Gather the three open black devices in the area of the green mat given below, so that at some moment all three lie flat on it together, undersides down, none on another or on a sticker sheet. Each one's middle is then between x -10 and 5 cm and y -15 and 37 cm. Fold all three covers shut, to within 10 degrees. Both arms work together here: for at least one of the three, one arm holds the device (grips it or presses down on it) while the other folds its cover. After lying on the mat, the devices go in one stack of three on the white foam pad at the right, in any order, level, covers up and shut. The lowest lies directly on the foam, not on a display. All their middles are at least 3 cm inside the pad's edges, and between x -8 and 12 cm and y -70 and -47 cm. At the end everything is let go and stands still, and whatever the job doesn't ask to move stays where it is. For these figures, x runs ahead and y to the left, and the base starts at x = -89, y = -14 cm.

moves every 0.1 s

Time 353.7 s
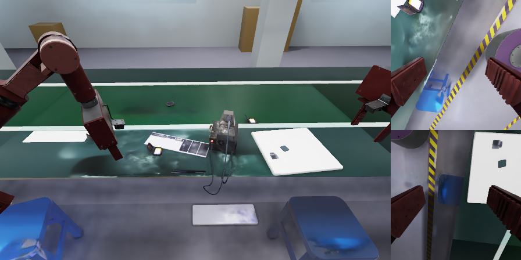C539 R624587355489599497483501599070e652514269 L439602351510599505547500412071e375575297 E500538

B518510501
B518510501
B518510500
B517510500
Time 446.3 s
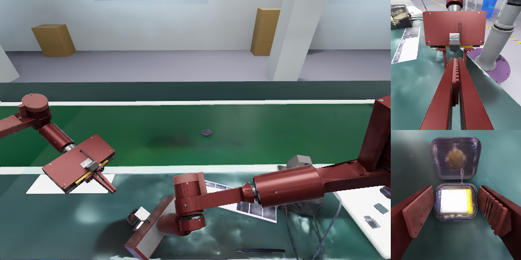C538 R459654317445577533552500585049e584558302 L445627326575547454448501415000e349578279 E500538

L519599491e520532506
L509552491e510518502
L503510498
hold
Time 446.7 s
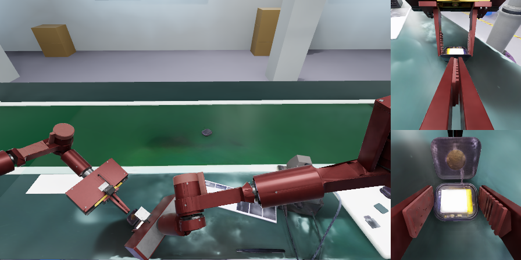C538 R459654317445577533552500585049e584559302 L448646323575547454448500415000e354585281 E500538

hold
hold
L503500498
L506501496
L507500495
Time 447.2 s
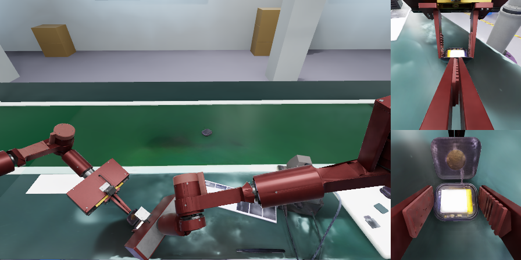C538 R459654317445577533552500585049e584559302 L450646323575547454447501415000e354585281 E500538

L507500496
L507500496
L507501495
L508501495
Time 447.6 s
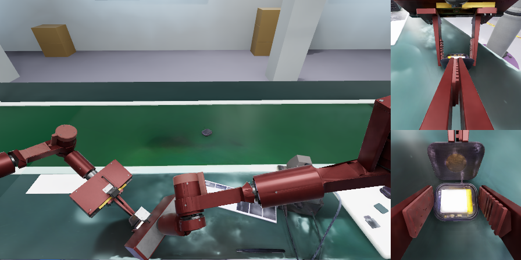C538 R459654317445577533552500585049e584559302 L453646321575547454447501415000e354585280 E500538

L508500496
L507501496e500507498
L507501496e500507497
L507502495
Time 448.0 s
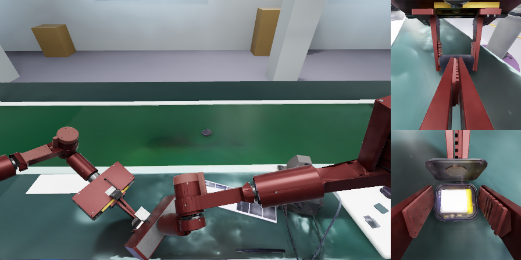C538 R459654317445577533552500585049e584559302 L456646319575547454448501415000e353587280 E500538

L507502495
L504501497
L503502498
L504503498
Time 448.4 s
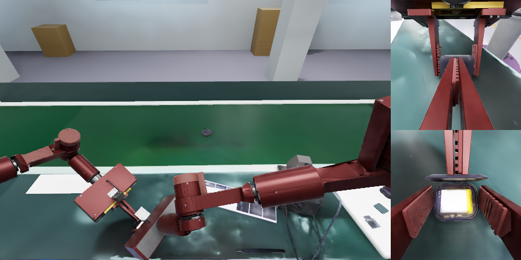C538 R459654317445577533552500585049e584559302 L458647318575547454448501415000e354587279 E500538

L503502498
L503502498
L503503498
L503503499
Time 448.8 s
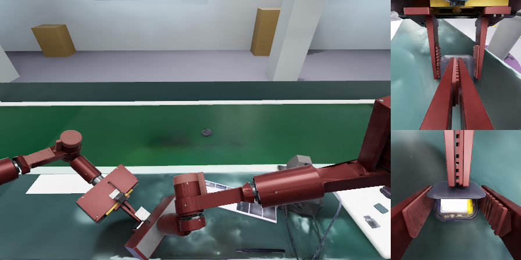C538 R459654317445577533552500585049e584559302 L459648318575547454448501415000e354588279 E500538

L502503499
L502503498
L502503499
L501503499
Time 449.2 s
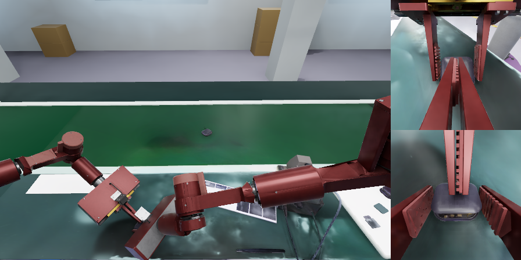C538 R459654317445577533552500585049e584559302 L460649317575547454448501415000e354589280 E500538

L501502499
L501502499
L501502499
L502503499
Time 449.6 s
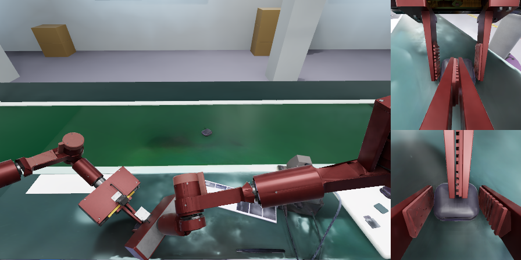C538 R459654317445577533552500585049e584559302 L460649317575547454448500415000e354589279 E500538

L501503499
L501502500
L501502500
L501503499
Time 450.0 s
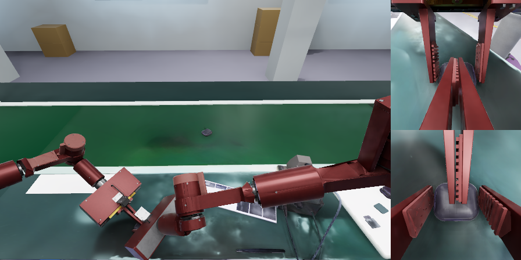C538 R459654317445577533552500585049e584559302 L461650316575547454448500415000e355589280 E500538

L500502499
L500502500
L501503500
L501503499
L500503499
L500500500
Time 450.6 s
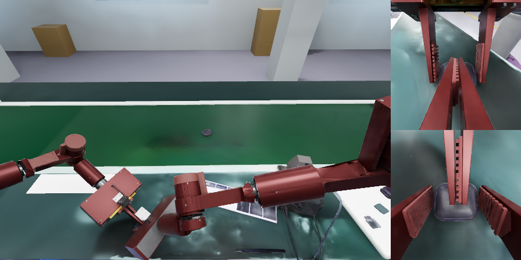C538 R459654317446577533552500585049e584558302 L461650316576547454448500415000e355589280 E500538

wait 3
L500498500
L499494500
R501493500 L493488504
R503486501e508498501 L487484507
R516480505e521493502 L479480513
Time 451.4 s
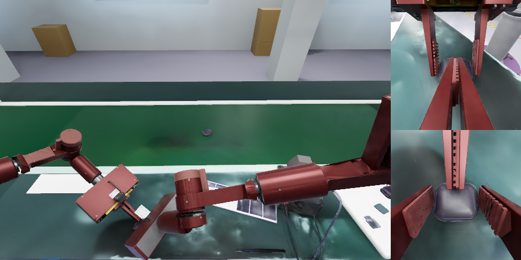C538 R460650317445577533551500586049e587557302 L457645318575547454447500415000e353587280 E500538

R527477507 L473478517
R533476509 L471476518
R535475509 L471476518
R532478509 L474478516
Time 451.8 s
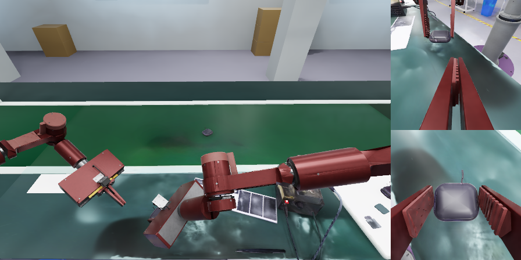C538 R474641320446577533552500586049e600550303 L446636325575547454448500415000e352582280 E500538

R528481508 L477481514
R516489504 L487489508
R505497502 L497497502
hold
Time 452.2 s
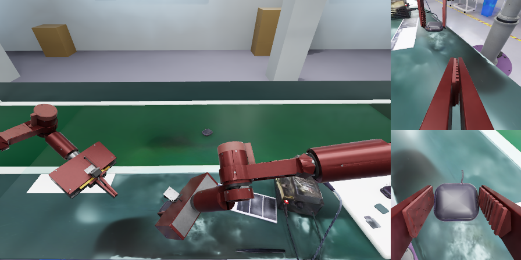C538 R480637322446577534552500585049e607546302 L441632328575548454448500415000e351580281 E500538

hold
R504499505e504500500
R519495518500503499490e516497498
R539490534501507498490e531494494
R558484547501509497490e545491490
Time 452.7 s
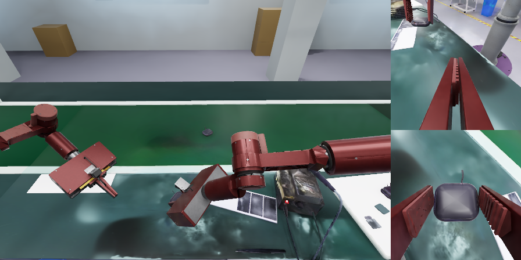C538 R491634331449578537557498582049e616544299 L441632328575548454448500415000e351580281 E500538

R575478554501510496490e557489483
R589473556500512497490e565488476
R599468552500513498490e570489467
R606465545499512499490e571490459
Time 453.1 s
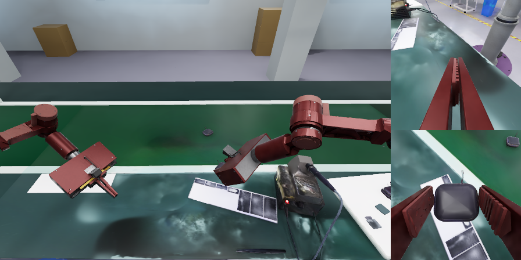C538 R528622352459580544568495573049e642540288 L441632328575548454448500415000e351580281 E500538

R607462535499512500490e569493452
R606461525499512502490e564496446
R599463514500510503490e557499443
R590466506500508504490e548502444
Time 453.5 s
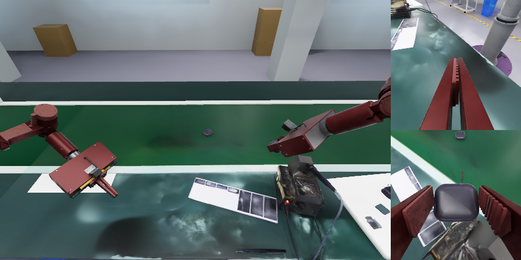C538 R570606361464579549578497562049e667538267 L441632328575548454448500415000e351580281 E500538

R577469500501507504490e539504448
R563475496501506504490e530505455
R546482495501504503490e520505466
R526489496500503502490e511503480
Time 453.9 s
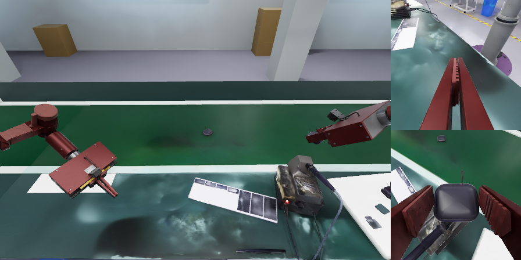C538 R594597360464577553583500556049e679540250 L441632328575548454448500415000e352580281 E500538

R510496498e504501493
R502500500
hold
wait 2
R514510503500502501490e504505493
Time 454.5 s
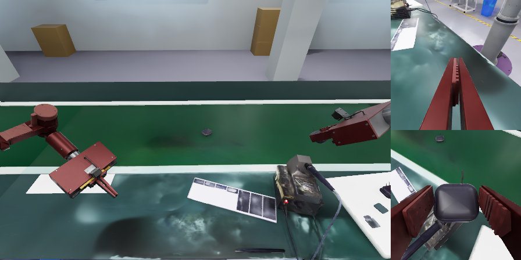C538 R595596360463577553583501556049e680541247 L441632328575548454448500415000e351580280 E500538

R554536508499508504490e514515476
R604567506499516505490e522525454
R644590491499523503490e523526437
R593558488499515501490e513514460
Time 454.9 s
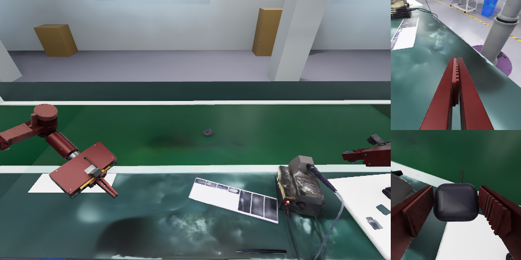C539 R636619358473575560593505536049e685545228 L439628327575548454447500415000e349577280 E500538

R595555474499515498490e509509459
R617562460500518496490e508508451
R599554457498515496490e505504459
R540521480499506498490e501501484
